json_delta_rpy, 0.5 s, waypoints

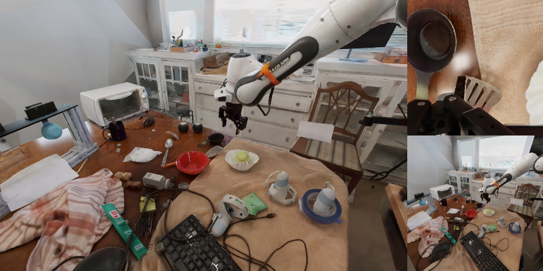R 715 -247 135, 12 -15 -98, -97 21 -15, 77. Camera 433 452 555, 45 -73 -52, -85 -52 -1

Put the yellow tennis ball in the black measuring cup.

{"arm": {"position": {"x": -91.3, "y": 41.6, "z": 34.5}, "rotation": {"roll": 9.0, "pitch": 6.9, "yaw": 8.3}}}
